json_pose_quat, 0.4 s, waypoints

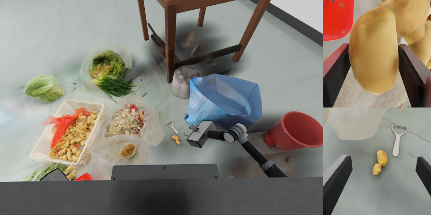R 469 -147 287, 42 45 -79, 74 -67 1, 50. L 240 528 225, 43 16 -89, 65 63 43, 33. Base. Camera 145 -3 1092, 53 1 -85, -1 -100 -3
{"right": {"position": [0.469, -0.147, 0.287], "rotation": [0.127, -0.865, -0.384, -0.297], "gripper": 0.050}, "left": {"position": [0.240, 0.528, 0.225], "rotation": [0.169, 0.396, 0.887, 0.168], "gripper": 0.033}, "base": [0.000, 0.000, 0.000]}

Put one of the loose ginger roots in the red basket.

{"right": {"rotation": [0.127, -0.864, -0.384, -0.298]}, "left": {"position": [0.164, 0.506, 0.167], "rotation": [0.161, 0.362, 0.907, 0.143], "gripper": 0.021}, "base": [0.000, 0.000, 0.001]}
